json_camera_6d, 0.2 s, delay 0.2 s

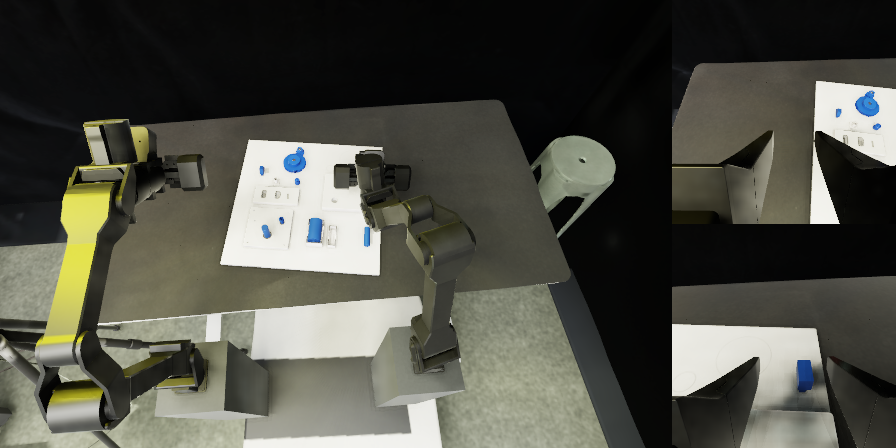R 90 -155 996, 4 -60 80, 100 3 -3, 49. L -328 -111 739, -4 -35 93, 100 -5 3, 31. Camera 865, 0 -47 -88
{"right": {"position": [0.090, -0.155, 0.996], "rotation": [0.002, -0.803, -0.596, 0.999, 0.025, -0.031], "gripper": 0.049}, "left": {"position": [-0.328, -0.111, 0.739], "rotation": [-0.036, -0.934, -0.356, 0.998, -0.049, 0.028], "gripper": 0.031}}

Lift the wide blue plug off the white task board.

{"right": {"position": [0.098, -0.152, 0.998], "rotation": [0.014, -0.792, -0.610, 0.998, 0.046, -0.037], "gripper": 0.049}, "left": {"position": [-0.328, -0.111, 0.739], "rotation": [-0.035, -0.934, -0.357, 0.998, -0.048, 0.027], "gripper": 0.032}}
